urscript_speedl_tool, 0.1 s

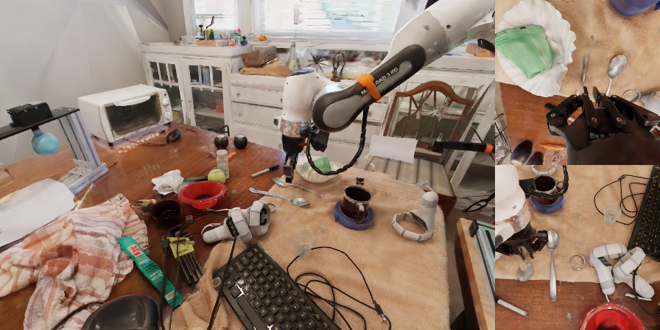R 139 464 680, -1 100 0, -36 0 -93, 15. Camera 512, -1 52 86, 100 1 0

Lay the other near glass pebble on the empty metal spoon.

speedl(in_tool([0.069, 0.115, -0.016, 0.00, 0.01, -0.59]), a=5)
rq_move(189)
